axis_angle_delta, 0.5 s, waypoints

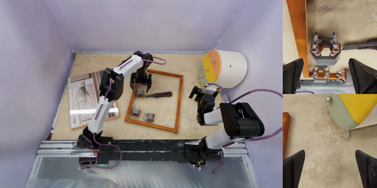R 362 -321 79, 95 -21 -23, -21 -98 2, 86. L 355 73 56, -12 -1 -99, 4 -100 0, 79. Camera -118 30 856, 48 4 -88, 9 -100 0

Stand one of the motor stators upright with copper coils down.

right position: 0.0 0.0 0.0
left position: -0.3 0.1 -1.8; rotation: 0.58 0.82 0.00 0.9; gripper: 7.8
